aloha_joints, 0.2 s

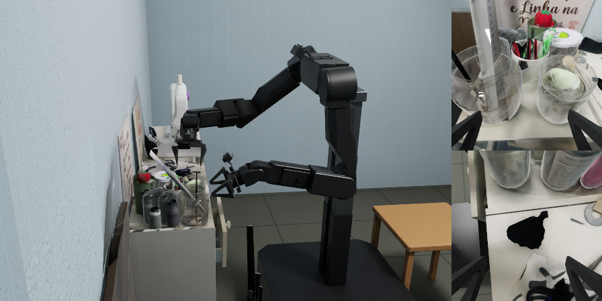R joints -49 13 40 -56 -41 59 64, 524 -31 91, 7 50 -86, 99 -12 1, 93. L joints -4 -5 0 105 6 1 -32, 443 223 90, 93 -1 -36, -1 -100 1, 99. Camera 565 1784 804, -10 -93 -34, -99 11 0
[-0.073, -0.088, 0.006, 1.838, 0.097, 0.009, -0.560, 0.99, -0.863, 0.218, 0.706, -0.977, -0.710, 1.033, 1.120, 0.93]

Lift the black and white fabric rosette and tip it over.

[-0.073, -0.088, 0.006, 1.838, 0.097, 0.009, -0.560, 0.99, -0.877, 0.176, 0.731, -0.868, -0.588, 1.075, 0.980, 0.93]
